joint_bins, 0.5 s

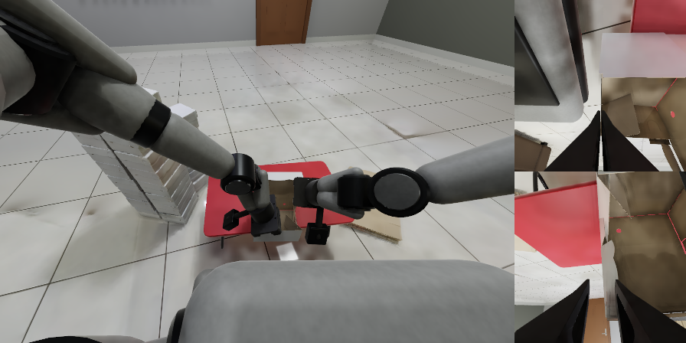R joints -102 53 -120 -137 -58 19 -48, 362 -73 153, 60 4 -80, 3 100 7, 28. L joints -95 30 -116 -114 -116 -21 9, 298 10 74, -2 -35 -94, 100 0 -2, 1. Torso joints 27. Base. Camera 63 60 542, 70 -1 -71, -1 -100 0

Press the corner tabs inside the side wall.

134 122 126 128 103 132 112 84 128 128 128 128 128 128 128 0 128 128 128 128
